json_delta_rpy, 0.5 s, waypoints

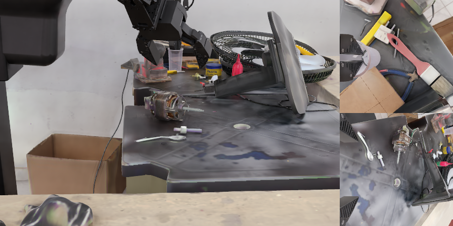R 327 -295 232, 30 64 -71, 91 -42 0, 96. L 401 701 94, 2 3 -100, 58 81 3, 10. Camera 232 -1278 428, 7 95 -30, 100 -7 0

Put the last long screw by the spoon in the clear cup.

{"right": {"position": {"x": -0.1, "y": -0.1, "z": -0.2}, "rotation": {"roll": 0.0, "pitch": 0.0, "yaw": -0.1}}, "left": {"position": {"x": -1.8, "y": -1.0, "z": 96.5}, "rotation": {"roll": 0.1, "pitch": -0.2, "yaw": 0.2}, "grip": 0.08}}
